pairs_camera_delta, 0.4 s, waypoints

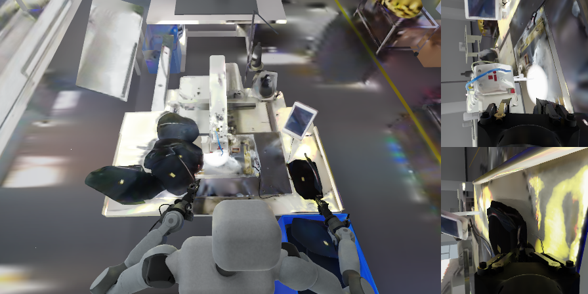R 586 307 1490, -18 -55 82, 7 82 57, 9. L -118 197 1312, 37 -49 79, -17 80 58, 44. Camera 1441, 1 -52 -86

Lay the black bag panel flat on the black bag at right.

R: position x=+1 y=+0 z=+0 rotation rx=+0.1 ry=+0.0 rz=+0.2 grip=+19 | L: position x=+0 y=+0 z=+0 rotation rx=+0.0 ry=-0.1 rz=+0.1 grip=+1
